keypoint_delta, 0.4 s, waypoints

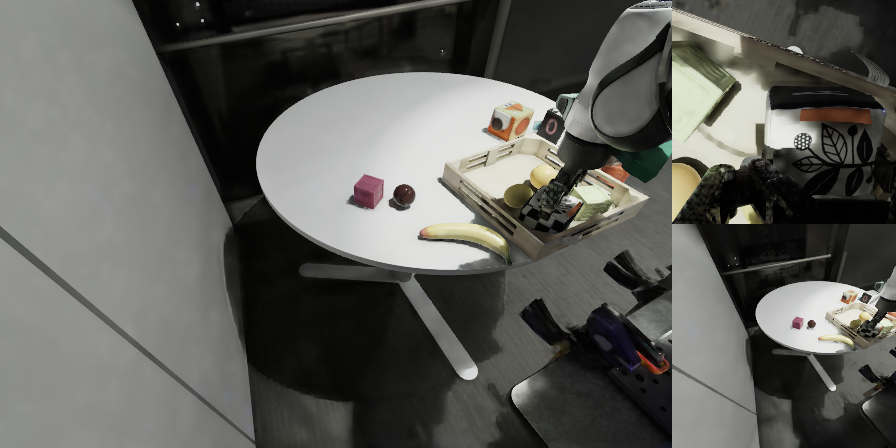R 394 461 476, 0 100 0, -75 0 -66, 69. Camera 527, -5 71 71, 100 7 0

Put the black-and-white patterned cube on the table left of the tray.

R500416498471499475531500527
